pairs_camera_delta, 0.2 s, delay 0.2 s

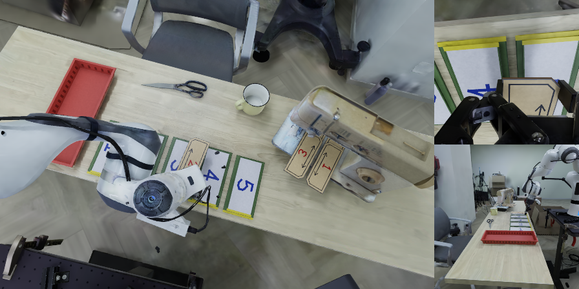R -109 124 835, 3 7 100, -94 -35 5, 68. Camera 910, 6 -33 -94

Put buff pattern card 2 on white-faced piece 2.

position x=-61 y=-13 z=+3 rotation rx=+0.1 ry=-0.5 rz=-1.6 grip=-40
